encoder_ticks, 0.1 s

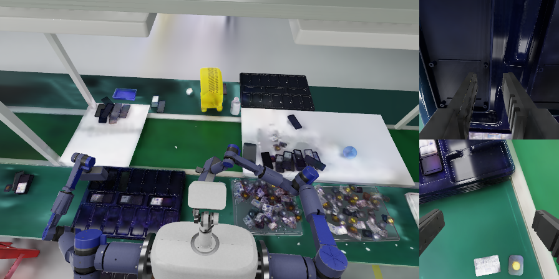R joints 6 86 24 -88 64 80 2, 436 63 181, 14 49 -86, 96 -28 0, 73. L joints 25 45 -68 -87 -52 107 -18, 422 662 55, 0 0 -100, 8 -100 0, 20. Camera -83 -14 1308, 56 3 -83, 6 -100 1
2115,3032,2324,1043,2777,2957,2066,73,2330,2559,1276,1063,1460,3271,1842,20

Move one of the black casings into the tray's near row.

2111,3032,2323,1043,2776,2954,2068,74,2336,2561,1277,1065,1464,3263,1844,19
